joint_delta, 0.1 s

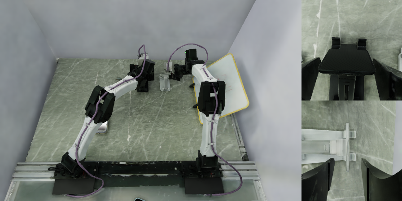R joints 4 135 111 -36 -44 -87, 555 -176 77, 31 72 -62, 89 2 46, 43. L joints -38 143 118 -15 -32 -24, 556 -5 67, 84 4 -54, 6 -100 2, 86. Camera -172 -12 954, 52 -4 -85, -1 -100 4

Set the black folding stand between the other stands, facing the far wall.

R501505498498498495501 L497503503492493499501
